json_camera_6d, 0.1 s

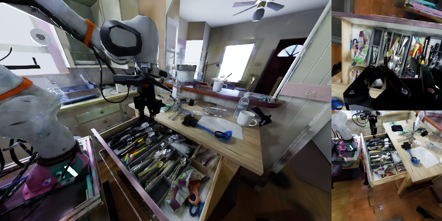R -83 37 412, -5 96 29, -84 -20 51, 56. Camera 405, 3 -89 -46
{"arm": {"position": [-0.083, 0.037, 0.412], "rotation": [-0.547, 0.215, -0.809, -0.835, -0.202, 0.512], "gripper": 0.056}}

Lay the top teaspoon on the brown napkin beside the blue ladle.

{"arm": {"position": [-0.054, 0.064, 0.427], "rotation": [-0.570, 0.231, -0.788, -0.820, -0.225, 0.527], "gripper": 0.047}}
